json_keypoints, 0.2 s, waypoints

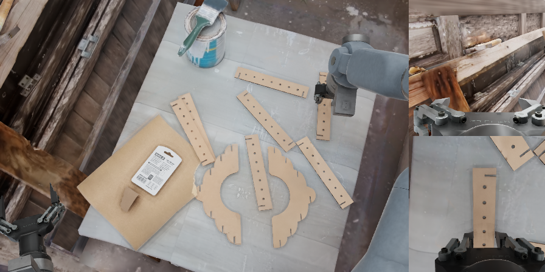R 470 -549 12, 15 -11 -98, 55 83 0, 33. L 540 206 140, 95 -15 -28, -17 -99 -3, 103. Camera 91 -7 1215, 34 -17 -93, -44 -90 0
{"right": {"points": [451.8, -536.3, 130.1, 455.1, -571.1, 12.2, 484.6, -526.8, 12.0]}, "left": {"points": [426.3, 224.0, 173.4, 530.0, 145.1, 138.6, 550.4, 266.5, 142.0]}}

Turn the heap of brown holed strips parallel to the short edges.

{"right": {"points": [449.7, -534.9, 128.5, 455.0, -565.2, 10.6, 478.9, -529.3, 10.3]}}
